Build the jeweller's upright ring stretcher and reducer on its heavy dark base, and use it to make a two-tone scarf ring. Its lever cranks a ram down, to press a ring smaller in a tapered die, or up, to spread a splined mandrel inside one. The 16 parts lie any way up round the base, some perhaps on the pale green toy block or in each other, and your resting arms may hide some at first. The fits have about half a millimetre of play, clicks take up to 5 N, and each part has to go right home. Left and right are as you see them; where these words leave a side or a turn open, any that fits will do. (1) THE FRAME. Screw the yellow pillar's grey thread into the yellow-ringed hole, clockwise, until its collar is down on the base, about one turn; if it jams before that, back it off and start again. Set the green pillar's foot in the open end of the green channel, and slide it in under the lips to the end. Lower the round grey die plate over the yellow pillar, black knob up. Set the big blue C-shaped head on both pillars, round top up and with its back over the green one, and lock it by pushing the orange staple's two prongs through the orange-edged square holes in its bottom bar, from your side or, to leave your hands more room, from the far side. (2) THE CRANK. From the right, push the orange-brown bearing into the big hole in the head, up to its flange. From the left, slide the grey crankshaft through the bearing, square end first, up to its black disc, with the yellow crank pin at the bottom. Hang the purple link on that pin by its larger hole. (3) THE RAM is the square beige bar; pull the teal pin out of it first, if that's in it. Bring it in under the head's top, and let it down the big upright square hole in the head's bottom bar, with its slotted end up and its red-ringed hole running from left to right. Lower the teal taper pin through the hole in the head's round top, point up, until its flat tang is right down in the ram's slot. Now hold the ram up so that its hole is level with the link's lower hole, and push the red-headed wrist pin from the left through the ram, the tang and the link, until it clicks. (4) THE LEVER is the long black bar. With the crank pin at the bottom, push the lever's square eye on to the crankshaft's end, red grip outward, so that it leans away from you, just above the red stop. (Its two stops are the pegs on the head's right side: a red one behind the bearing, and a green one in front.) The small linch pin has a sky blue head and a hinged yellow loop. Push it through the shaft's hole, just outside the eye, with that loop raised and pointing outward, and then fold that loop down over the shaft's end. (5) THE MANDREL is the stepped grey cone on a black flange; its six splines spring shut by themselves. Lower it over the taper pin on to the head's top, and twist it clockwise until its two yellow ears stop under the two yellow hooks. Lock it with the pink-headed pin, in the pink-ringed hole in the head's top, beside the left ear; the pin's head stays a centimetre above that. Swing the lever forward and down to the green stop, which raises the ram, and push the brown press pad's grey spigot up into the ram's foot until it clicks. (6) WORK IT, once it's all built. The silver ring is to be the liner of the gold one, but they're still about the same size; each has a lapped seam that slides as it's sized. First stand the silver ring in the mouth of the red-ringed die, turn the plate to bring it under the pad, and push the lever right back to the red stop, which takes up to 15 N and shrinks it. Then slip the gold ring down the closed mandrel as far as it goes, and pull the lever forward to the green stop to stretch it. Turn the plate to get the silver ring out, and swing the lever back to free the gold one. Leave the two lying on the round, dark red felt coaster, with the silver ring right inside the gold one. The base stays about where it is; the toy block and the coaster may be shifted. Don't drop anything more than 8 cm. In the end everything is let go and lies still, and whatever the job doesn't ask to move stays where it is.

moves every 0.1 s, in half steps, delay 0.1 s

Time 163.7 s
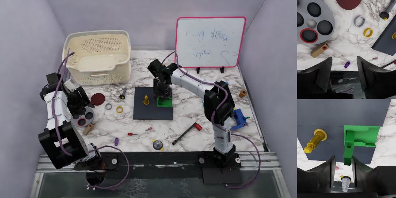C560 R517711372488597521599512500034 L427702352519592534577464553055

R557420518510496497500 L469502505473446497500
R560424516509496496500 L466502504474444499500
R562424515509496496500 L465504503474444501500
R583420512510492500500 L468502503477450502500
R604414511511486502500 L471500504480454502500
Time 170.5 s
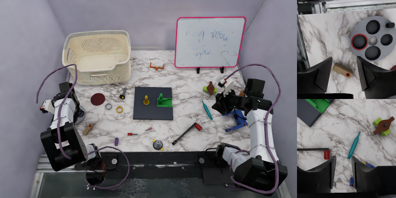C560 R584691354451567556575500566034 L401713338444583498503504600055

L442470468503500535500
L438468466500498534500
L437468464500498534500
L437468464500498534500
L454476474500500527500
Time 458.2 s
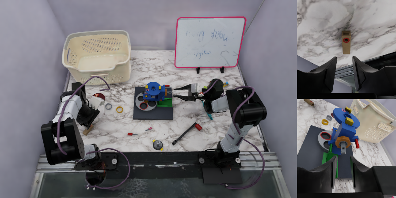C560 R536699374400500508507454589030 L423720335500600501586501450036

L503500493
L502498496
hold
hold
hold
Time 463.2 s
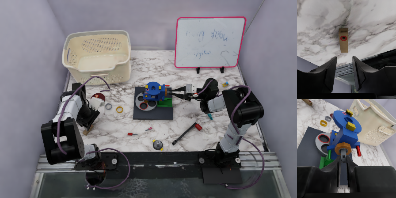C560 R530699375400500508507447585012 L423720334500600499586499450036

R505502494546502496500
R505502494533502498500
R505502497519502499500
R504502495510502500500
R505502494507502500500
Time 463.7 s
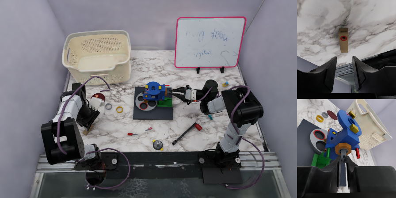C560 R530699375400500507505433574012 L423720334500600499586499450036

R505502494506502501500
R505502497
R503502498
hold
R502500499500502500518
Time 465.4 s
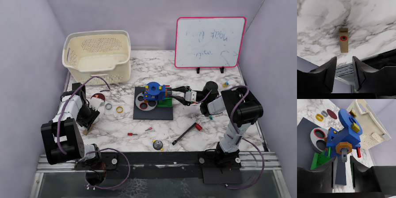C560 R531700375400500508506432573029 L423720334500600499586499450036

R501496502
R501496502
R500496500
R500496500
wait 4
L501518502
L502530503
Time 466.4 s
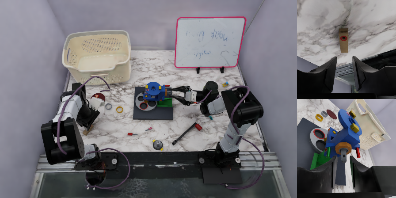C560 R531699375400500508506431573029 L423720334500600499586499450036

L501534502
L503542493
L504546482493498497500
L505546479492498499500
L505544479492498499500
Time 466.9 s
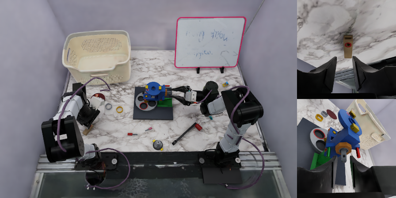C560 R531699375400500508506431573029 L422723337500600503586502450036

L504538482492498499500
L505538479492498499500
L505538479492498499500
L505538477492498499500
L505532477490498497500
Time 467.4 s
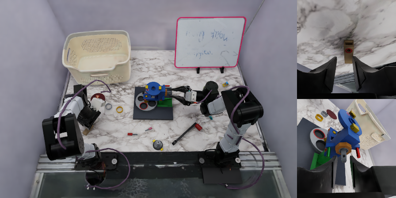C560 R531699375400500508506431572029 L422727338499600504586502450036

L505526477490498497500
L505522477490498497500
L507522475490498497500
L506520474490498497500
L507520473490498497500
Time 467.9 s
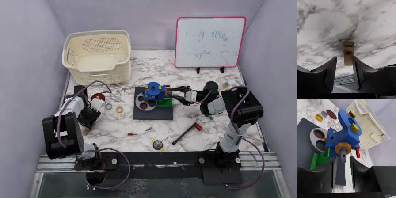C560 R531699375400500508506431572029 L422728338499600504586502450036

L507518475490498497500
L506512484493500497500
L503504493
hold
hold
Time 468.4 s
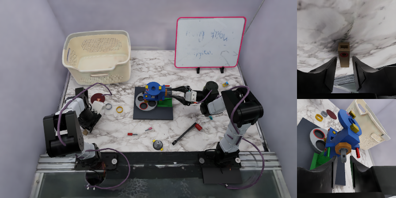C560 R531699375400500508506431572029 L423730335500600500587499450036

L503500500500500500464
L503500500500500500464
L500500500500500500477
L500500500500498500482
L500500500500500500481
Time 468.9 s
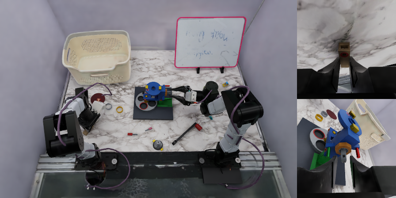C560 R531699375400500508506431572029 L423730335500600500587500450020

L500500500500500500481
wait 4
L500478500
L500456500
L500456500
L499458506
L500470510
L499478508
L497480510
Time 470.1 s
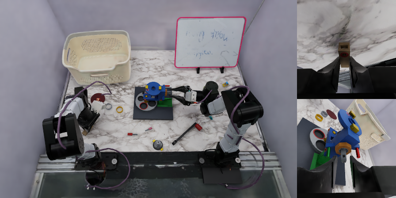C560 R531699375400500508506431572029 L423727333501600498587498450020

L497480512
L497482512
L499488508
L500494503
hold
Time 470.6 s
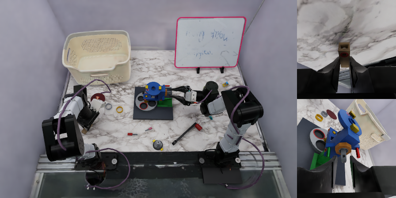C560 R531699375400500508506431572029 L423725335500600500587500450020

hold
hold
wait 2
R510500500 L510496525509498496490
R523500501 L519492548520498490490
R532500499 L531484571528496485490
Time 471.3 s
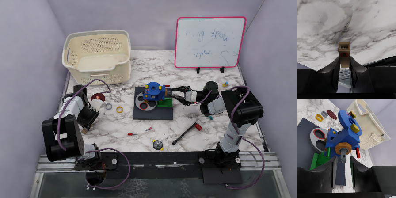C560 R531699375400500508506431572029 L424724336502600501587499451020

R533500498 L540478590536496482490
R528500495 L539476592538494480490
R525502490 L543476595539496479490
R526504489 L546476595540496476490
R526504489 L546476592538496478490
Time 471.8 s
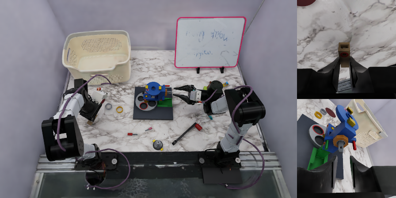C560 R537698376400499509507430571029 L431720349512598518588498452020

R533504484499498498500 L551476599540498474490
R538504478502496499500 L553476602542500472490
R537504476 L550480594540500474490
R501496460509488499500 L554480592537502473490
R464488442516482498500 L554480589537504473490
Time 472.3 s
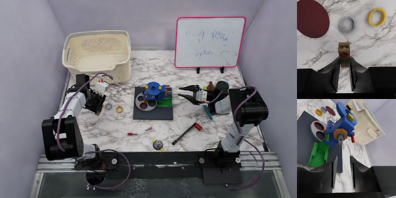C560 R544698375400499508506429570029 L439717362525590536587495452020

R437482429522478499500 L557482590536506472490
R446486442519482499500 L543486570531504478490
R452494446517486500500 L545486566530506476490
R455498448517488500500 L549484565529508475490
R445496434520486500500 L559484566532510472490
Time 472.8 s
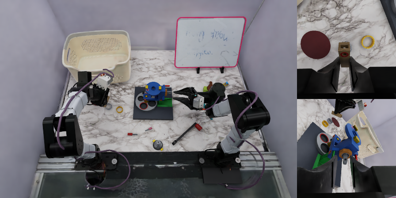C560 R533694365400499494497420560029 L447713372537580548585492449020

R455496448516490501500 L547492552525508477490
R461496449517494503500 L549488548527510476490
R463500448517494503500 L553490543526512474490
R452496433521490502500 L562490542526516471490
R451486425528486505500 L568486540527518469490
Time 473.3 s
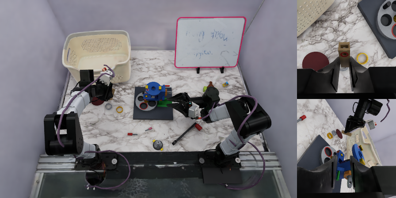C560 R523691352402499481491413549029 L455709380549567556581489443020

R456488425526488506500 L571480538528520467490
R462500426522490504500 L569476534529520469490
R464508422521490505500 L571474528529522469490
R468504422523490505500 L570472521529524469490
R471502422523490505500 L569470517528524470490
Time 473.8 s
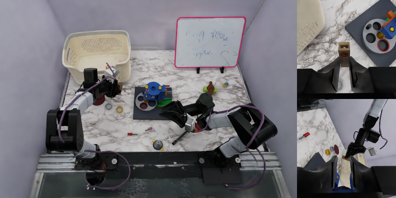C560 R515687335406498467491405531029 L466705385564551558573484433020

R471504425526496506500 L570466509529528469490
R466508426526504506500 L574462504529532469490
R471518442520508503500 L563468499526528471490
R473532493510528497500 L555474495524526475490
R475540540504546492500 L546480489522524479490
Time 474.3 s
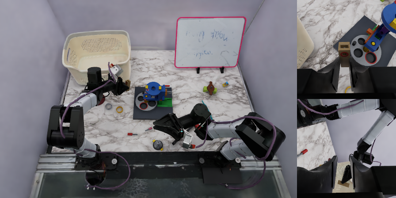C560 R508684320408498460496401515029 L477699386579533553560483422020

R480546568498558487500 L546482485520526480490
R484554578494562485500 L546482482520526480490
R493558586490564483500 L544490479519526482490
R499560587490564483500 L541496475520526483490
R507558586490564483500 L535500477517524486490
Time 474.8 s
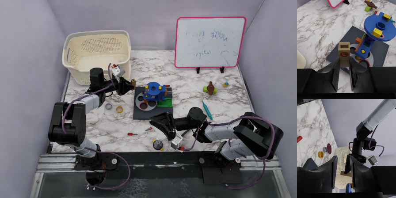C560 R504689331401502490496402518029 L485696384588520544547484413020

R513554584491564484500 L529500479516520488490
R519552582491564484500 L525500480515518490490
R526550580492564486500 L522502479515516490490
R532546578494564485500 L518508477513516491490
R538544576495564486500 L517514476511514492490
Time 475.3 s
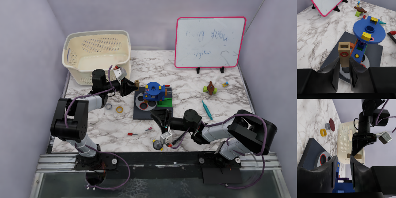C560 R506697344403511522494403523029 L489695382593513536537487408020

R544538572495564486500 L517516473513514493490
R546536568496564488500 L517516473513514493490
R551530564499562488500 L517516473513514493490
R554528562502562489500 L516516474511514495490
R559524558502564489500 L516516474511514495490
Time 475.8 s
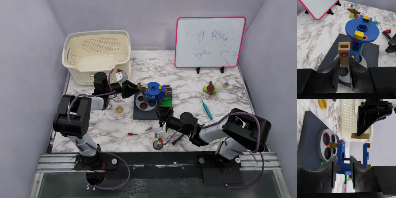C560 R513704354417520552494404527029 L492696379595508529530489405020

R562518552505564489500 L515516472511514495490
R563510546506562491500 L515518470510514493490
R561506540507558493500 L512520469510514493490
R553504533506548495500 L509516471509512496490
R538498522506534498500 L508514470509512496490
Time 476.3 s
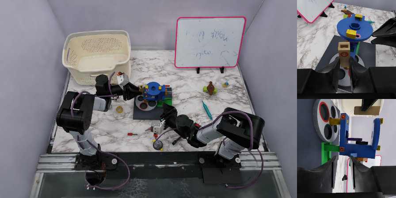C560 R523708360439525575494404527029 L495699376597505522522492403020

R523494515506522501500 L508514467509512496490
R511488509505514504500 L510518466509512496490
R505488506503510505500 L510522466508512497490
R501490504503508505500 L508518470508510497490
R501490504503506505500 L506516471509510496490
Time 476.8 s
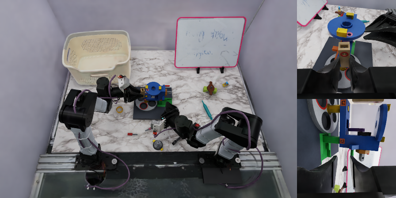C560 R526709362445525580495404527029 L497699373599503515516495401020

R498490504502504503500 L506518471508508497490
R500490503 L505520472506508495490
R498490501 L504516475505506497490
R498494501 L500512480505504497490
R499496498 L500510483
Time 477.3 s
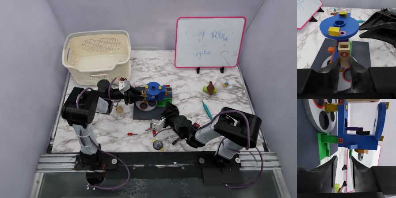C560 R526708362447524581496404526029 L498701371599500511511497401020

R500496500 L498508484
R500496500 L497512485
L497514485
L499512488
L499504496
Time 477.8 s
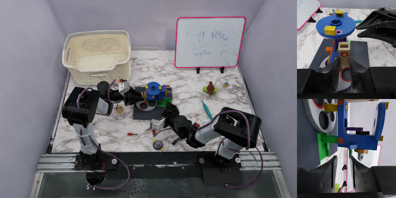C560 R526708362446524581496403526029 L497702369599500510510497401020

hold
hold
hold
hold
hold
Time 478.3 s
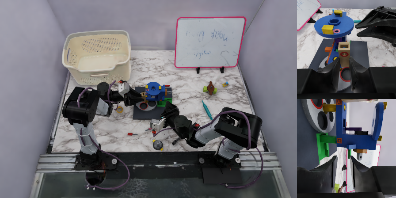C560 R526707362446523581497403526029 L497702369599499510510499401020

hold
L500502500501498502490
L501500502
L509500506501502502490
L517496513503506500490
L523494518504508502490
L527492527506508501490
L528492532506510501490
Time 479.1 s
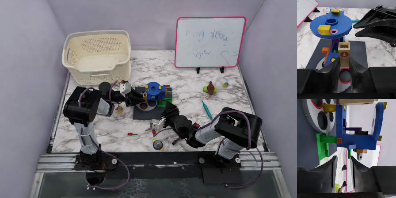C560 R526707362446523581497403526029 L500702369600500507507497400020

L527496530504510499490
L527496530504510499490
L527494525504512499490
L521494519503510500490
L519494516503510500490
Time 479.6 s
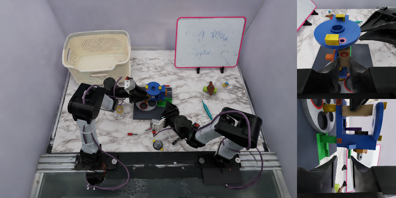C560 R526707362446523581497403526029 L505702373600500502502499400020

L516494516501508502490
L518494519503508500490
L514494517503508500490
L515494514504506499490
L514494512
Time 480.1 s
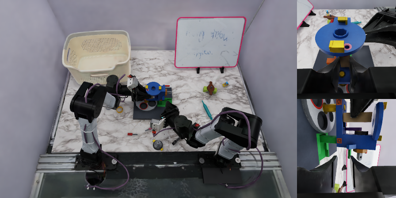C560 R526707362446523581497403526029 L507702374600500499499498400020

L515494511
L517494513
L514494512
L509494513
L506494515
